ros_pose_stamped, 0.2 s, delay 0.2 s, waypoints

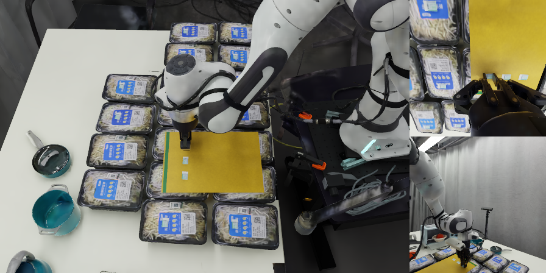R 564 79 89, 0 1 -100, -5 100 1, 24. Camera 485 667 1036, 2 -54 -84, -100 -4 0
pose: {position: {x: 0.5636, y: 0.0794, z: 0.0888}, orientation: {x: 0.026, y: -1.000, z: -0.003, w: 0.001}}
gripper: {position: 0.0242}

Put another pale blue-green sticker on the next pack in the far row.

pose: {position: {x: 0.5756, y: 0.0791, z: 0.1265}, orientation: {x: 0.029, y: -1.000, z: 0.001, w: -0.002}}
gripper: {position: 0.0009}
